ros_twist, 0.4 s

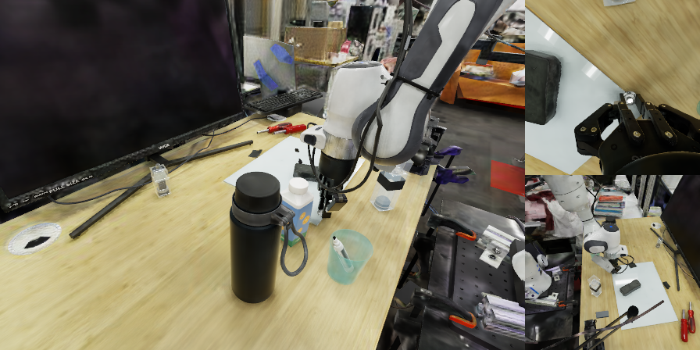R 436 38 18, 0 0 -100, -64 77 0, 26. Camera 301 555 448, 44 -70 -55, -83 -56 5

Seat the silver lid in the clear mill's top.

twist: {linear: {x: -0.001, y: -0.001, z: 0.000}, angular: {x: 0.00, y: 0.01, z: 0.00}}
gripper: {position: 0.000}
